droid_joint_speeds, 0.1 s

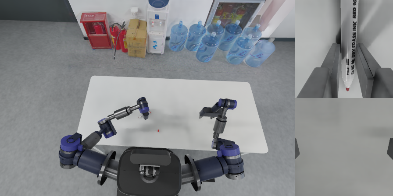R joints 119 -69 -67 -106 14 139 -5, 421 -463 93, 2 3 -100, 3 -100 -3, 90. L joints 41 94 -39 -75 -37 108 -10, 444 76 19, 0 0 -100, -87 -50 0, 14. Camera -95 7 1405, 46 3 -89, 5 -100 0

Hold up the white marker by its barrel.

[0.00, 0.00, 0.00, 0.00, 0.00, 0.00, 0.00, 0.01, -0.16, 0.09, -0.21, -0.02, 0.00, 0.30, -0.60, 1.00]
